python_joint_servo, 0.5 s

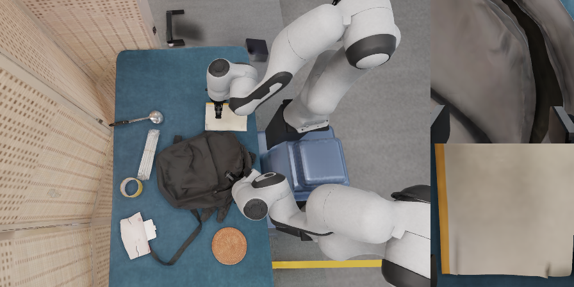R joints -20 -8 18 -157 5 149 133, 393 -269 129, 0 0 -100, 7 100 -1, 85. L joints -49 -12 22 -165 -51 163 109, 340 62 126, 8 -39 -92, -71 62 -33, 62. Camera 430 183 1195, -1 -25 -97, -100 6 0
right.servo_j([-0.342, -0.143, 0.316, -2.739, 0.080, 2.599, 2.328])
right.gripper.move(0.085)
left.servo_j([-0.858, -0.201, 0.385, -2.872, -0.886, 2.837, 1.910])
left.gripper.move(0.062)

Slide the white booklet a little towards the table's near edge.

right.servo_j([-0.368, 0.065, 0.321, -2.603, -0.052, 2.662, 2.424])
left.servo_j([-0.856, -0.201, 0.383, -2.873, -0.887, 2.837, 1.911])
